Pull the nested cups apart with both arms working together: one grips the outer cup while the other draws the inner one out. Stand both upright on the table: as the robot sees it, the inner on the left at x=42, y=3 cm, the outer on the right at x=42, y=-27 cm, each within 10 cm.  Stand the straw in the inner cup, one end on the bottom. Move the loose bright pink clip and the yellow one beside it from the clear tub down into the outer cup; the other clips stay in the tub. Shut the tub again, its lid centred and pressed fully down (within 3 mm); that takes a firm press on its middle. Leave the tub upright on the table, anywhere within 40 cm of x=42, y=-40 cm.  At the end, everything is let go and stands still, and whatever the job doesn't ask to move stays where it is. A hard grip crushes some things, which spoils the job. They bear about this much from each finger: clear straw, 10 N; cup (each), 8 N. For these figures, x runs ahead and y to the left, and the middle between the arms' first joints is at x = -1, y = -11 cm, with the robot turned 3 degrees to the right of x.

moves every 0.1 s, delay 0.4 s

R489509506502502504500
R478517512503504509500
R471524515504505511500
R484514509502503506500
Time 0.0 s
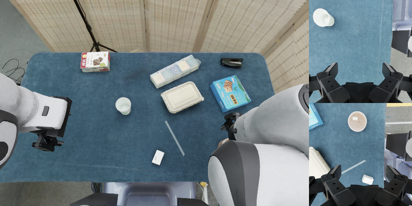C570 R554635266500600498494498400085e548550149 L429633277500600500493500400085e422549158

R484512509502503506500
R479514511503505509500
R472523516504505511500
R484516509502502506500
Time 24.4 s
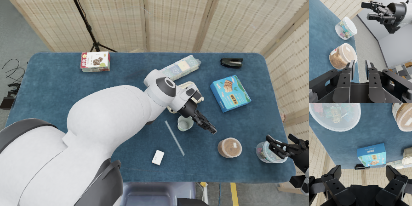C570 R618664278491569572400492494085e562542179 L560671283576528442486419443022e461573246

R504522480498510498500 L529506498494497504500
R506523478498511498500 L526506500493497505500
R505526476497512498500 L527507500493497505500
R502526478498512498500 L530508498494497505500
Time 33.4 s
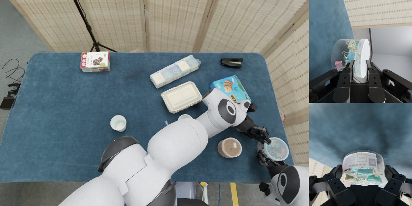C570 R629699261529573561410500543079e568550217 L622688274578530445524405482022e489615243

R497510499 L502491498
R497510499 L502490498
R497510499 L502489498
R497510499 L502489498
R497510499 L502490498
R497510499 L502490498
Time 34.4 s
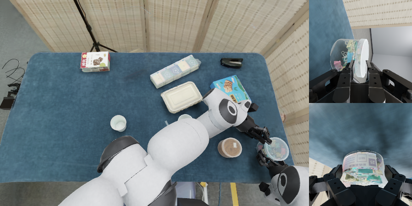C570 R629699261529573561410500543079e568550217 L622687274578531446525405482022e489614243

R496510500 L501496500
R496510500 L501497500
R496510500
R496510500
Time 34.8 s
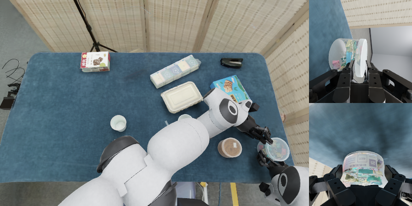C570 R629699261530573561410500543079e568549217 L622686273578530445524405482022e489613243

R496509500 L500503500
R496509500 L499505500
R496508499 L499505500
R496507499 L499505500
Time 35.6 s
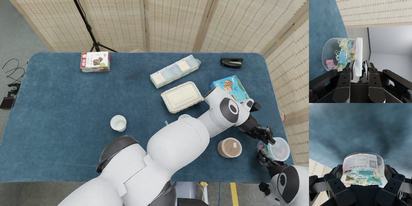C570 R629700261529574561410501543078e569550218 L623683273578528444523404483022e489613243

R496507499 L499502501
R496507499
R496507499
R496507499
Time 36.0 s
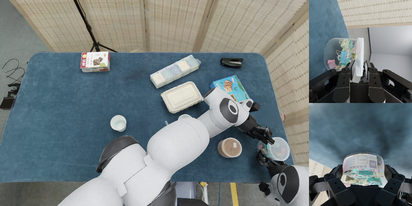C570 R629700261529574561410501543078e569550218 L622684273578529445523404483022e489613243

R496507499
R496506499 L501499501
R496506499 L503497502
R496506499 L504494501
R496507499 L505492500
R496507499 L507491496
R496507499 L508491495
R496507499 L506493496499499500478
R496507499 L503495498499499500478
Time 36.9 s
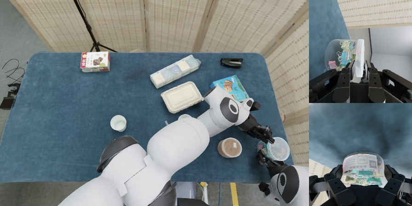C570 R629700261529574561410500543078e569550218 L623684274578530445524405482022e489614243

R496507499 L501496499499500499481
R496507499 L501494499499500499488
R496507499 L501494499499500499488
R496507499 L501495499499500499488
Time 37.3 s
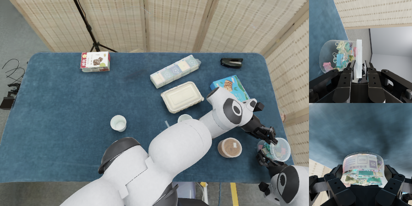C570 R629700261529574561410500543078e569550218 L625682273578530445524405482019e490614242

R496507499 L500497499
R496507499
R496507499
R496507499
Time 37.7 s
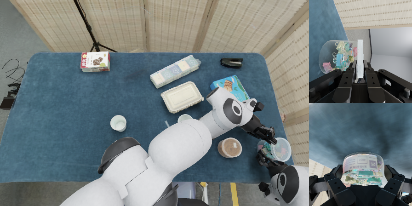C570 R629700261529574561410500543078e569550218 L625682273578530446524405483012e490613242

R496507499
R496507499
R496507499
R496507499
R496507499
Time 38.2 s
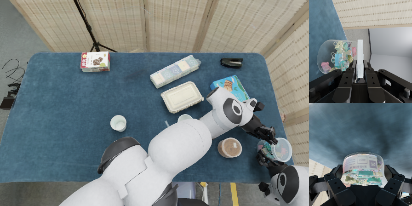C570 R629700261529574561410500543078e569550218 L625681273578529445524404483012e489612242

R496507499
R496507499
R496507499
R496507499
R496507499
R496507499
R496507499
R496507499
R496506499 L500489500
R496506499 L499478501
R496504499 L491477507
R496502499 L483486512
R496500499 L474498517
R496498499 L472500520
R497498499 L479499515
R498498499500500500507 L479499514
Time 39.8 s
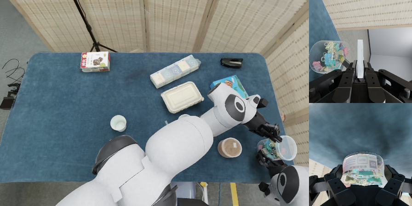C570 R629700261529574561410500543078e568550218 L623674275579529446524404483012e488606243

R500498500501500500507 L477500515
R500498500501500500507 L483500512
R498494495 L481498514
R496489490 L480499514
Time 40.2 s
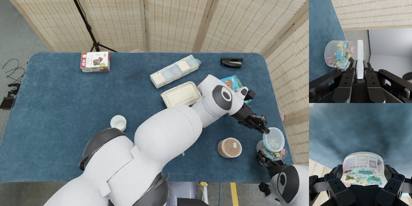C570 R628700261529575560410500543078e568549217 L613673282579529446524404483012e483602247

R495489488 L478499516
R497490491499497499500 L475499518
R498492494497495499500 L476500517
R498491495497495499500 L475500518
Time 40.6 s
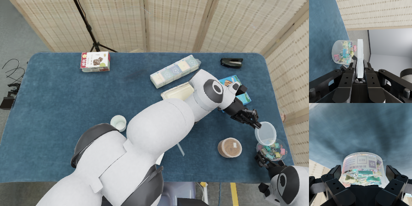C570 R627699259528575560410500543085e568549215 L605673289579529446524404483012e479599249

R498490495497493498500 L472498520
R498491495495491497500 L472498520
R499490496494490497500 L473499520
R499492499497494499500 L483500512
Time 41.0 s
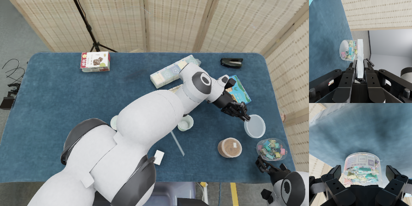C570 R626695255526576559408502538085e567546208 L595672297579529446524404483012e475597252

R499493499497494499500 L483500512
R499493497494490497500 L480500515
R499491498494490497500 L475499519
R499490500494490498500 L473498521
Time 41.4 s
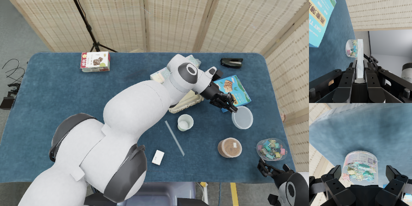C570 R625692254522579557404508526085e566544202 L583671305579529446524404483012e470596256

R499493498494489498500 L477499519
R499493499494491498500 L480500517
R500492500495491498500 L477500518
R499493500493489498500 L475500520
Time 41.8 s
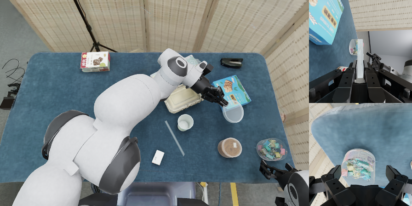C570 R625689253518583553402513512085e565543198 L574671312579529446524404483012e466597259

R500493501494490498500 L478500518
R500494501494491497460 L477500518
R500494501494489497460 L477500518
R501494501494491498460 L480500517
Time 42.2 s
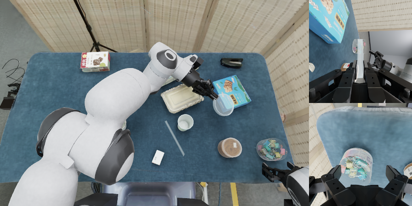C570 R624687252513587547402517495085e564543194 L565670320579529446523404483012e461598262

R501494502494491498460 L477499518
R502495501493489497467 L477500519
R502495503495491498477 L479500517
R503494504494490498487 L489501508
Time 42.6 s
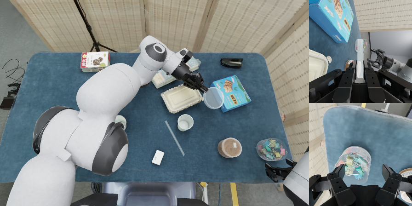C570 R625685253510590541404520480071e563542192 L556670327579529446523404483012e458601264

R504494505492486497500
R505494507490485497500 L505501498
R507494508491486497500
R508495508490486496500 L499500502
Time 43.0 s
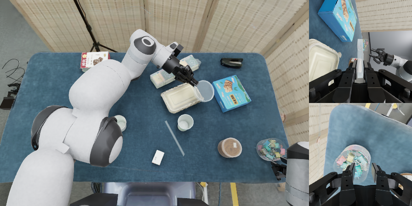C570 R625683254508594534410521462030e561542190 L545669335579529446523404483012e453606268

R507495509490486496500
R506496508490486496500 L502501499
R508495508491485496500
R508495507491485496500
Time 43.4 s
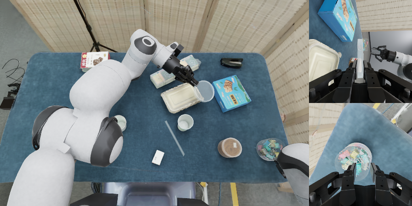C570 R627681257507597523422519440028e560542191 L546669335579529446524404483012e453606268

R508495508490486496500
R507496507491487496500
R507497506493490497500
R505497504494491497500
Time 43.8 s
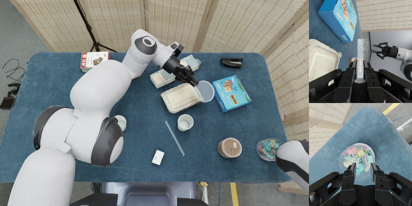C570 R629679261508599512437515424028e561542193 L546670335579529445524404483012e453606268

R505496504494491497500
R505496506494491497500
R505497506494491498500
R505498504496494498500
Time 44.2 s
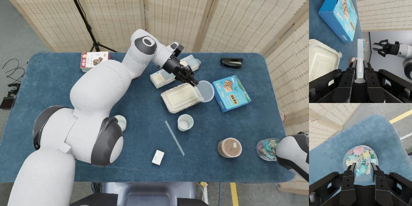C570 R631678264513599501456507411028e562543197 L546670335579529445524404483012e453607268

R503498501
R501499499
hold
hold
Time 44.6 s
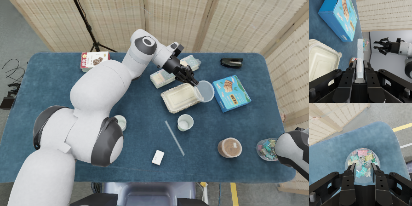C570 R633677266516599495468501405028e563543199 L546670335579529445524404483012e453607268

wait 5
R503514499
R506528499500499500500
R507534500
R506526501
R505515501
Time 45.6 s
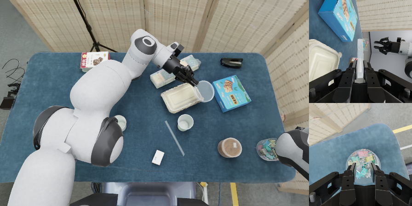C570 R633677266517598495469500405028e564544200 L546670335579529445524404483012e453607268

R504514500
R504514500
R503512501
R503505501500500500472
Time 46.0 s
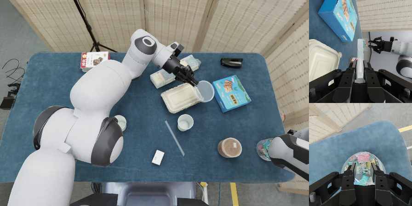C570 R635688266517598495470500405028e569547208 L546670335579529445524404483012e453607268

R501503500500500501472
R500503500500500501475
R499504499499500501478
R499504499499500500478
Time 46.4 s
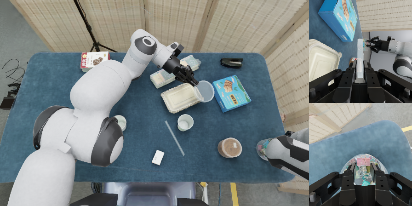C570 R636692266517598495470500405028e571548211 L546670335579529445524404483012e453607268

R499504499499500500478
R499504499
R499504499
R499504499
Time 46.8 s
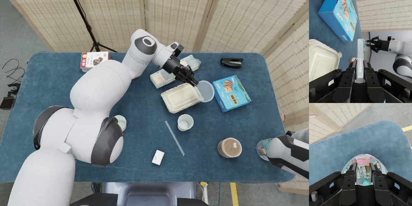C570 R637692266517598495470501405022e572548211 L546670335579529445524404483012e453607268

R499504499
R498494499
R497485500
R497468500
R497458501
R497473500
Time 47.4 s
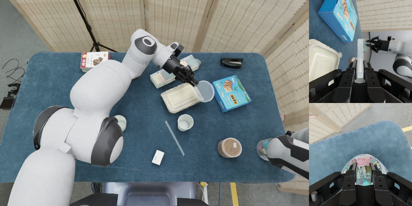C570 R637692266517598495470500405022e572548211 L546670335579529445524404483012e453607268

R498493501
R499506501
R500502502
R500497502
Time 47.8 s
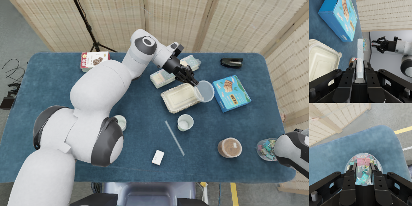C570 R636680266518598495470500405022e566545203 L546670335579529445524404483012e453607268

R500498501
hold
hold
hold
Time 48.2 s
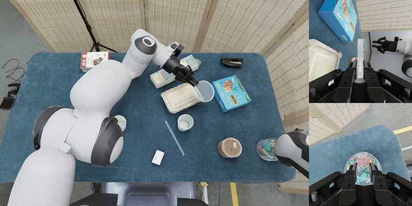C570 R636680266517598494470500405022e566544203 L546670335579529445524404483012e453607268

R485500505501502501490
R471499509501505502490
R462499511501505502490
R465498510501505501490
R468499508501505501490
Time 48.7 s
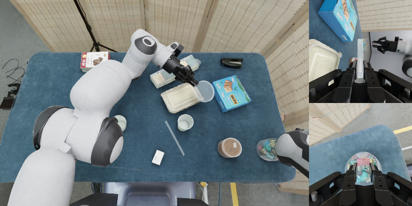C570 R636680266517598495470500405022e565544202 L546670335579529445524404483012e453607268

R466499509501505501490
R479499506501503501490
R480499505500503501490
R475500506500505501490
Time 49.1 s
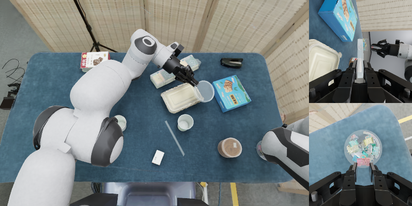C570 R623679270514599495463501407022e562543200 L546670335579529445524404483012e453607268

R463499511501505501490
R475499507501503501490
R481499504501504501490
R477499506501505501490
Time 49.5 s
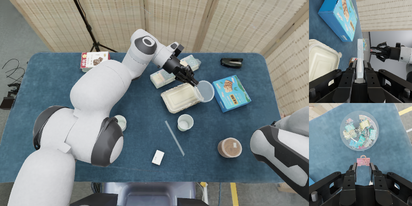C570 R611679274512599495457501410022e559543198 L546670335579529445524404483012e453607268

R463499511501504501490
R474499507500503501490
R479499505501504501490
R476500507501505501490
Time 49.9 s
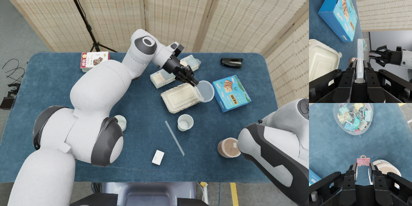C570 R600679277510599496452501412022e556542197 L546670335579529445524404483012e453607268

R463499511501504501490
R474500507501503501490
R479499506501504501490
R476499507501505501490
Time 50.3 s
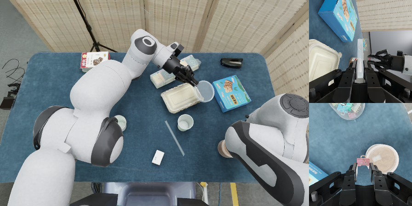C570 R588678280508600496447501415022e554542197 L546670335579529445524404483012e453607268

R463499511501505501490
R475499507500503501490
R480500507500503501490
R476500509501505502490
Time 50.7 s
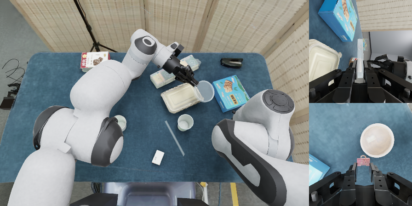C570 R576678284506600497442501419022e552542197 L546670335579529445524404483012e453607268

R464500512501505502490
R477500507501503501490
R481501506501504500490
R476501508501505501490
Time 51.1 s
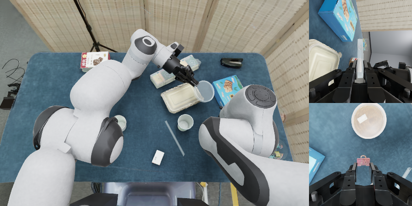C570 R567678287505600497438501421022e551542198 L546670335579529445524404483012e453607268

R466500511501504501490
R478500508500503501490
R487500505500503501490
R487500505500503501490
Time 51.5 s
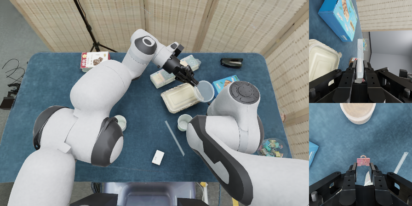C570 R554678291503600499433501426022e549542199 L546670335579529445524404483012e453607268

R483500506501502500490
R487501505501502500490
R492501503
R494501503500502500490
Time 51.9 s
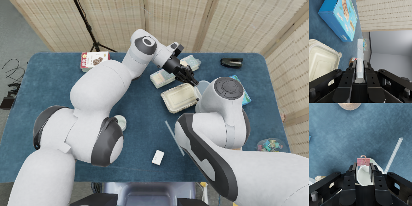C570 R545677293501600499430500429022e548543201 L546670335579529445524404483012e453607268

R492500503
R493500503500501501490
R494501503
R494501503500501500490
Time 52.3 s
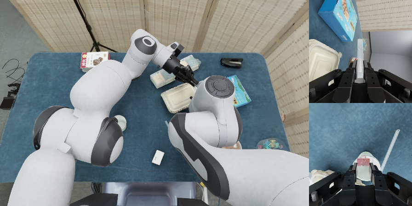C570 R539677295501600500428500431022e547543203 L546670335579529445524404483012e453607268

R496501502
hold
R502501500
R502500500
